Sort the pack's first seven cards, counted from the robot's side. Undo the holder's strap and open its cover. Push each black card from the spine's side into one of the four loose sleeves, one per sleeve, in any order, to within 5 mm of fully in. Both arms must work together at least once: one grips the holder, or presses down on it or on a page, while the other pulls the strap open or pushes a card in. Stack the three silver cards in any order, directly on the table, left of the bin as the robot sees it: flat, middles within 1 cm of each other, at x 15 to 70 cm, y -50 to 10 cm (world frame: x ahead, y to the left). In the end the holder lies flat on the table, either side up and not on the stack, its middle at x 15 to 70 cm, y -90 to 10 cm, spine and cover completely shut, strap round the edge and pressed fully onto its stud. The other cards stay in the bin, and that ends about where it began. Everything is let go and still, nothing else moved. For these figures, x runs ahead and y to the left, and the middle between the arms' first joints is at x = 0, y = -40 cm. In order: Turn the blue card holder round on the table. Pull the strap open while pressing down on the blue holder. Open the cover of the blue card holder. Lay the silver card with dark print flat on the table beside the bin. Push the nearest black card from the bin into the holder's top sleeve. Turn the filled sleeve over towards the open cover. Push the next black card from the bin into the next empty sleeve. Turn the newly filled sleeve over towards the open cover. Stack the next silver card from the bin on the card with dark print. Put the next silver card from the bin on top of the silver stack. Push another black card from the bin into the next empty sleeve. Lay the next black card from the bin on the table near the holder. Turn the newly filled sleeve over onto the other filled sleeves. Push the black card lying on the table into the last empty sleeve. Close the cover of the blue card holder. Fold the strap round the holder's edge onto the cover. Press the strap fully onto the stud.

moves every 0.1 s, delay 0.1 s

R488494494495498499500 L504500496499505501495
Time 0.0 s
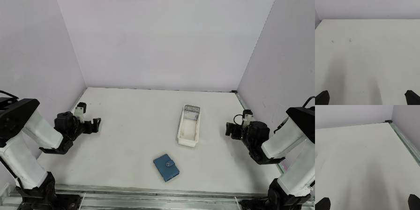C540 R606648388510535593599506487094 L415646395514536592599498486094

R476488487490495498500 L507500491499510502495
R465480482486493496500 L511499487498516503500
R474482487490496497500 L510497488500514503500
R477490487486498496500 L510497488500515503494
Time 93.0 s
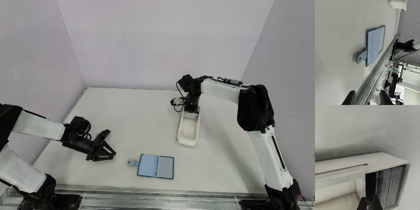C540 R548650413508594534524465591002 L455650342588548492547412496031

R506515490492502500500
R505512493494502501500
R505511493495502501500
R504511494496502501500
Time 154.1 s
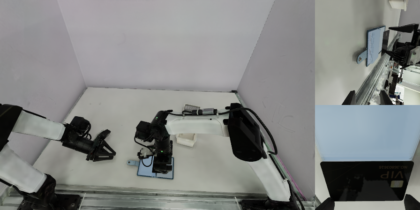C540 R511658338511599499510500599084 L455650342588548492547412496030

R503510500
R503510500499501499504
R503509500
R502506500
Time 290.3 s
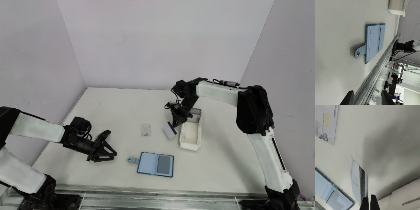C540 R521649385461592490583540539001 L456650342588548493548412496034

R449503512492516520500
R446507514490515518500
R450510516490513515500
R454506519492511513500
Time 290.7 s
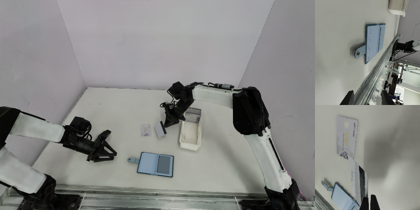C540 R509653386448585489581553524001 L456650342588548493548412496034

R460497519495509513500
R464490519497507512500
R469490516497506511500
R473492513497505509500
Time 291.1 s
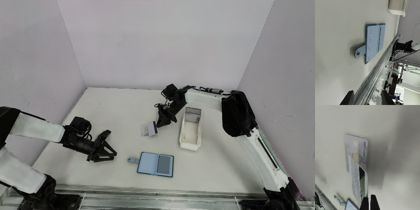C540 R500655391441580490579560515001 L456650342588548493548412496034

R478495509497504507500
R480496508498503507500
R482495508499502506500
R484495508499502506500
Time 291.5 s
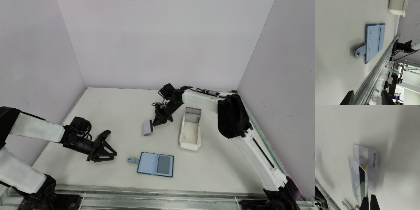C540 R496655392439578490578562510001 L456650342588548493548412496034

R486497507500501506500
R490500505500500505500
R491500504500500505500
R492500504500500504500
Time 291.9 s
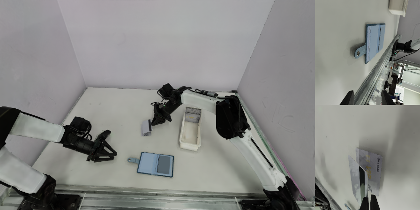C540 R495655393438577490577563509001 L456650342588548493548412496034

R492500503500500504500
R493500503500499504500
R493499503500499504500
R493499503500499504500
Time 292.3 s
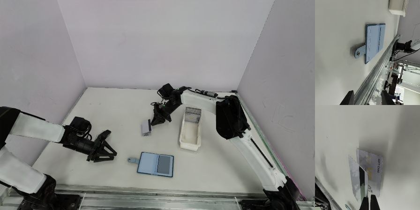C540 R494656393437577490577564508001 L456650342588548493548412496034

R494499503501499503500
R494495504501500503500
R496493504502500503500
R497493503
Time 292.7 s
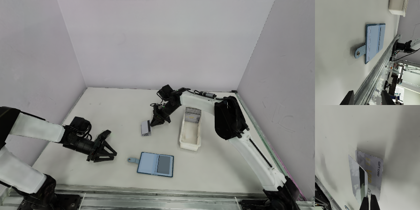C540 R493656394435576489575565509001 L456650342588548493548412496034

R499497501
hold
R502499499
R502499499
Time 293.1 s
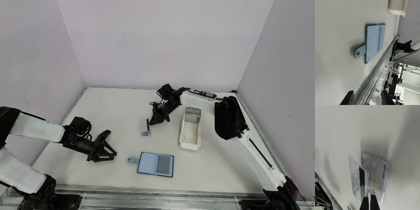C540 R493656394434575490574566509001 L456650342588548493548412496034

R502499499
R502499499
R502499499
R502499499
R502500499
hold
R501498500
R500496501
R500495501
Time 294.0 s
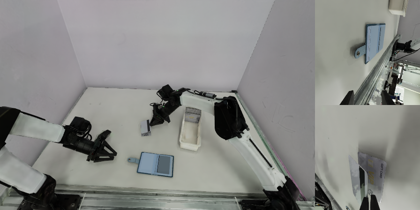C540 R493657394435575489575566509001 L456650342588548493548412496034

R500495501
R500496501
R499500501
R499505500
R498509500
R498513500
R497512500
R496514501
